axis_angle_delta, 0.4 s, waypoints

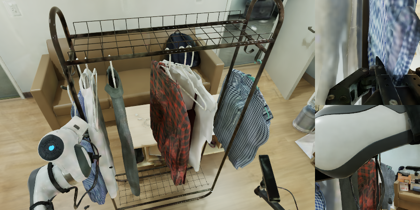R 716 375 715, 70 0 -71, 0 100 0, 16. Camera 98 157 1426, 71 -16 -69, -22 -98 0

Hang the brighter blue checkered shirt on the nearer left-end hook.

position: 0.0 0.0 0.0; rotation: 0.37 0.67 0.64 0.1; gripper: 3.6
